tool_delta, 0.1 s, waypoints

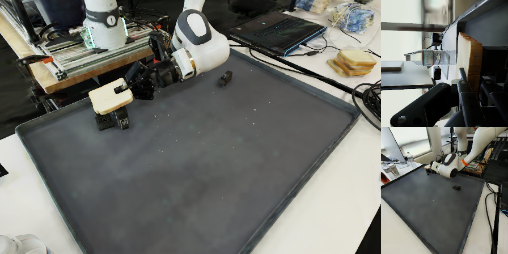R -185 388 508, -88 17 -45, 12 98 13, 12. Camera 466, 2 72 70, 100 -3 0

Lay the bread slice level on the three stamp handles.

R487497501503499507499
